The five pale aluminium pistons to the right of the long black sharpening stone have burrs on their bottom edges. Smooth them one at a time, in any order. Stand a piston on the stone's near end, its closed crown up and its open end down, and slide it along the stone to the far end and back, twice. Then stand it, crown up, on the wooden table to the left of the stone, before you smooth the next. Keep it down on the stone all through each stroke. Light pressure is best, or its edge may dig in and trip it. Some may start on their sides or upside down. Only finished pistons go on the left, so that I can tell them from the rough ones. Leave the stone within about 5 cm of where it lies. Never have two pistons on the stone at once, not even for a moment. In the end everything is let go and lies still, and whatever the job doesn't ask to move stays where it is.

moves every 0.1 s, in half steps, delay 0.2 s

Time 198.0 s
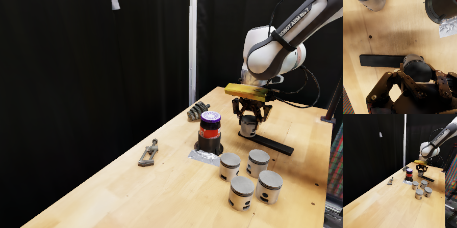C529 R571605415504600495427506568058e625468342

R461508537509502509490
R461506537509502509490
R500500500500500500490
hold
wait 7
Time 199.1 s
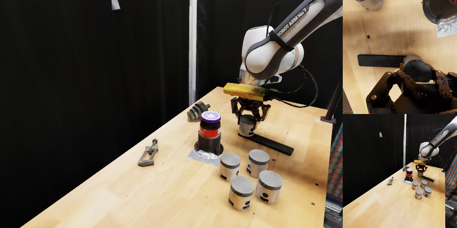C529 R570605415504600495427506568058e625469342

hold
hold
hold
hold
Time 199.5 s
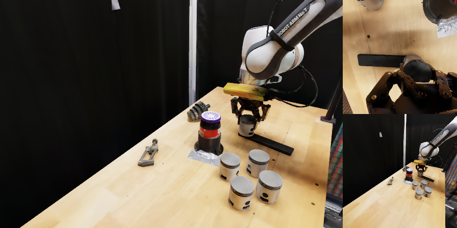C529 R570605416504600495426506567058e625469343

R508504493
R517508488503504499490
R528508478
R540508465504502502490
R550508459
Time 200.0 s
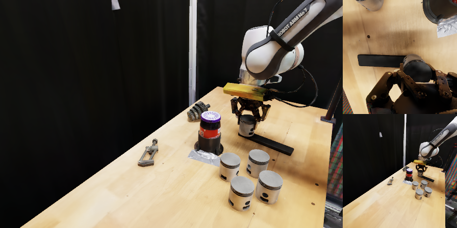C529 R570605415504600495427506568058e626469343

R557510453
R558510450
R558512450501500498490e523472478
R562512445
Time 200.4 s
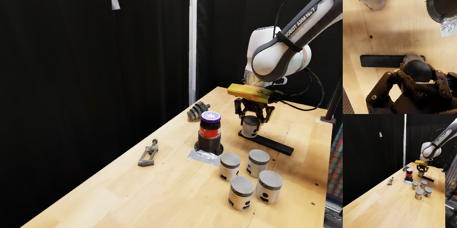C529 R573605413502600497427504569058e628466341

R566508442
R565504444
R564506446e527470475
R568506443
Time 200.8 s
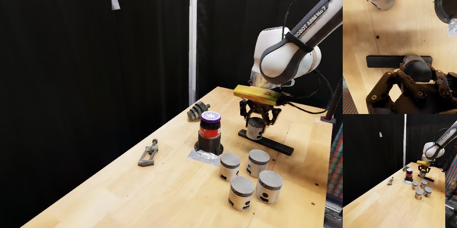C529 R576605410502600498427503569058e630464340

R567510445
R563512449
R561514453
R561518453
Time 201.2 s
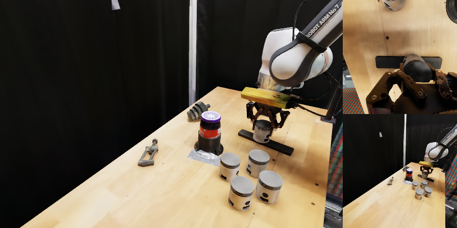C529 R582605404502600498427503569058e633461337

R563522454
R566524451
R570524448
R576524444496500494490
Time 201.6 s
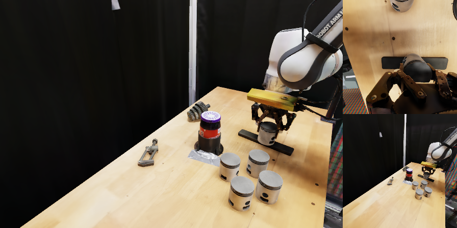C529 R584605401500600499427501569058e635459336

R579518442496500494490e525480479
R587518434496500494490
R589516435496500494490e531476475
R590512433496502494490
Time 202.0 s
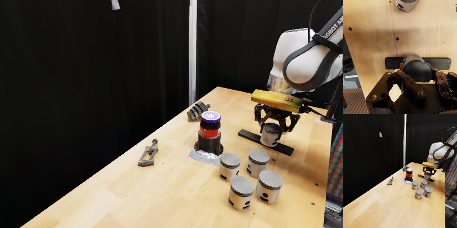C529 R586605399500600499427501568058e637457335

R582516441494502493490
R569510450496500494490e527482479
R572506449495502496490
R565502453495502496490
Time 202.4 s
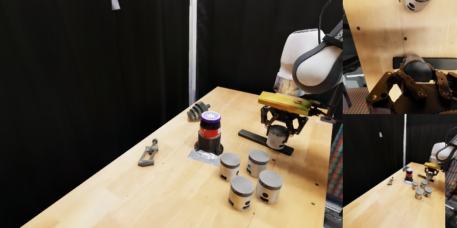C529 R590605395501600499427501568058e639456333

R556506460
R553500465e525484483
R553500467
R546504472
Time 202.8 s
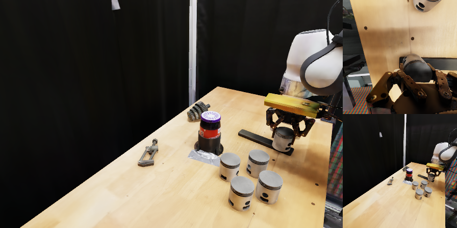C529 R594606392501600499426502568058e641454332

R534502483
R527502488
R500500500500500500490
hold
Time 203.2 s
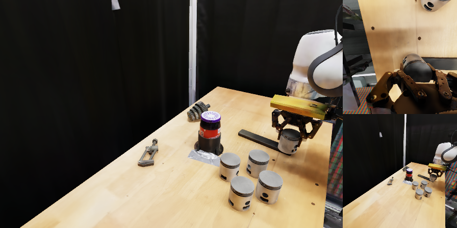C529 R597606389502600498427503568058e643453331

hold
hold
hold
hold
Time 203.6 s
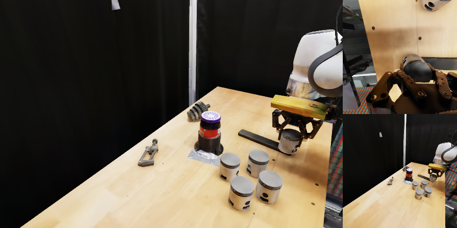C529 R597606389502600498427503568058e643453331

hold
hold
hold
hold
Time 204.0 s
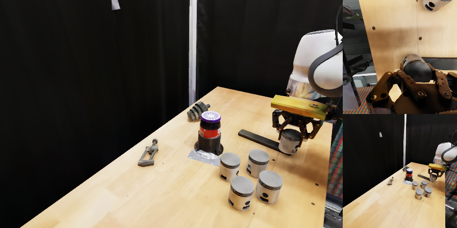C529 R597606389502600498427503568058e643453331

hold
hold
hold
hold
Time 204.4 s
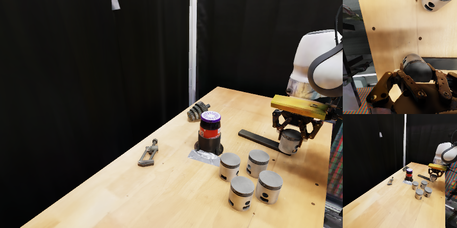C529 R597606389502600498427503568058e643453331

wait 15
R494490499503500503490
R490480493505500504490
R479466479505500504490
R467452467505500504490
R451452444505502504490
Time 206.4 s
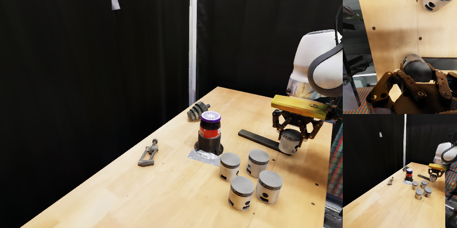C529 R597606389502600498427503568058e643453330

R445456429503504503490
R448470421
R456482423
R476486441
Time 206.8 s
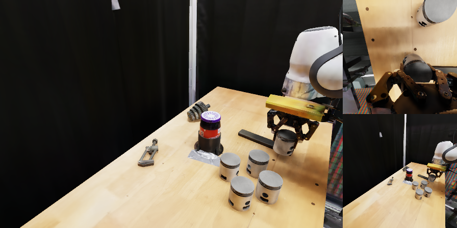C529 R587603382500600500426501567058e643452327

R489498457
R497510468
R499516473
R501522478
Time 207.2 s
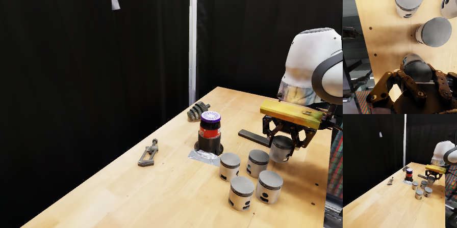C529 R582603375500600499426501567058e642452325

R499520484504506502490
R499516488503506503490
R499514493503504503490
R498512495503504503490
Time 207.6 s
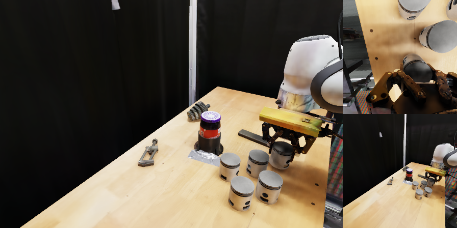C529 R582607373502600499426502567058e639454326

R499504497503504503490
R498500499503502503490
R498502499
R498504499
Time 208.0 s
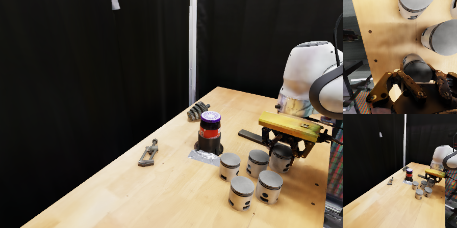C529 R582609372502600499427502568058e637455326

R498508499
R498508499
R499508497
R501508498
R501508498
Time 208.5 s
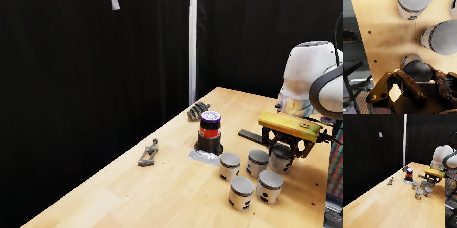C529 R582609372502600499427502568058e637455326

R501508498
R501508498
R501508498
R501508498
R501508498503502503521
R501508498503502503521
R501508498503500503521
R503506497503500503514
R505502498
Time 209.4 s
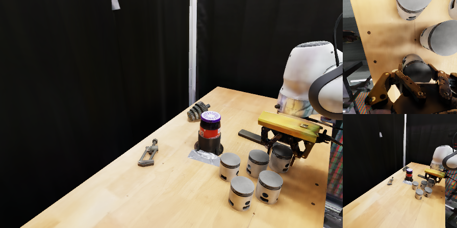C529 R582610372501600499427501569070e636455326

R507496499
R509494500
R507492499
R506492496
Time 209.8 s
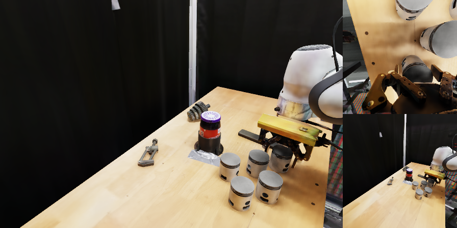C529 R581611372500600500427500569079e635456327

R502492495
R501490494
R500492496
R501486498500500500509
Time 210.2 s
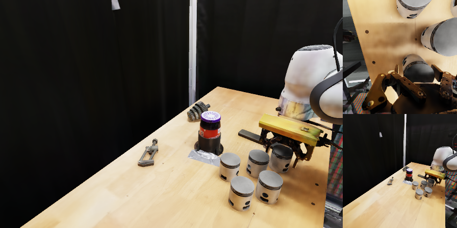C529 R582611372500600500427500569079e636456327

R501480498498500499509
R502460501499500497508
R504440500
R507416499
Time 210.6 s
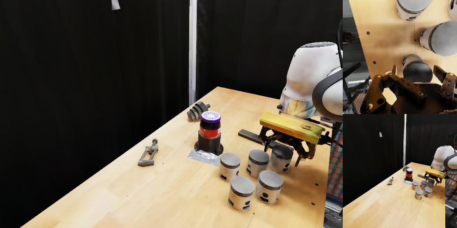C529 R582609372499600500427499569088e638454326

R507398494
R506388492
R508384488
R509394489
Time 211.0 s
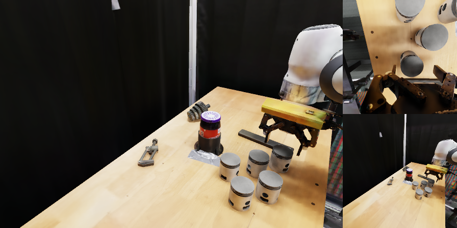C529 R581598373499600500426499567088e646450324

R510404492
R510428493500504496500
R510450498500504496500
R509474500501504494500
